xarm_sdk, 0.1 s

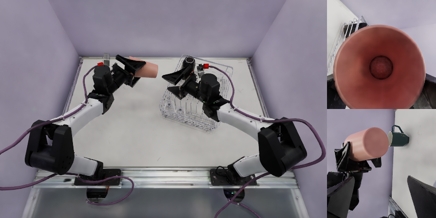R 358 -12 257, 69 71 -14, 5 -24 -97, 88. L 421 114 271, 85 -52 -11, -4 -27 96, 80. Camera -111 12 855, 49 0 -87, 0 -100 0
right.set_servo_cartesian([357.6, -12.0, 256.7, -98.3, -12.0, -42.4])
right.set_gripper_position(844)
left.set_servo_cartesian([421.0, 114.0, 270.5, 96.8, -14.6, 56.8])
left.set_gripper_position(772)

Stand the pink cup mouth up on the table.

right.set_servo_cartesian([357.1, -13.1, 251.8, -103.4, -21.9, -31.0])
right.set_gripper_position(850)
left.set_servo_cartesian([441.4, 127.8, 227.3, 107.1, -26.7, 50.7])
left.set_gripper_position(381)
